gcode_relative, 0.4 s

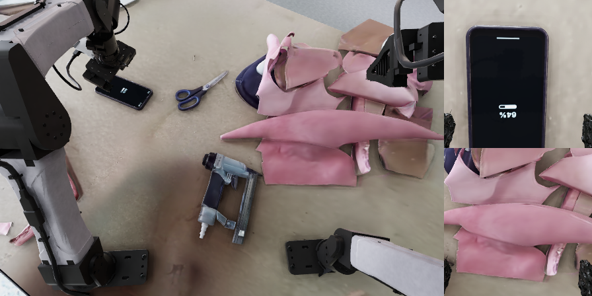R 281 -301 309, 46 1 -89, 3 -100 0, 94. L 502 280 68, 21 27 -94, 89 -45 7, 93. Camera 54 2 566, 38 -4 -92, -5 -100 2

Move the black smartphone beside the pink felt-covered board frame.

T2 G91 G1 X0.5 Y-1.1 Z2.7 A0.0 B-0.4 C0.0 S94.0
